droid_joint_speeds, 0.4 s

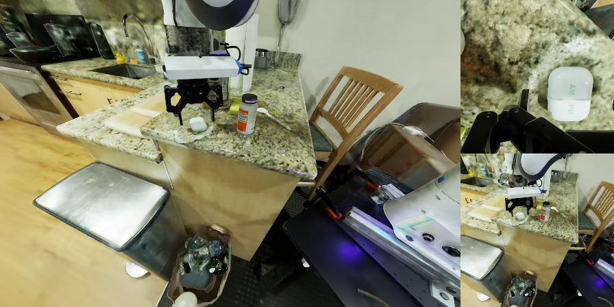R joints 27 27 21 -96 -12 122 58, 473 473 17, 2 0 -100, 11 99 0, 87. Camera 94 574 240, 65 -38 -66, -46 -89 6

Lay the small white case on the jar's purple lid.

[0.00, 0.00, 0.00, 0.00, 0.00, 0.00, 0.00, 0.00]
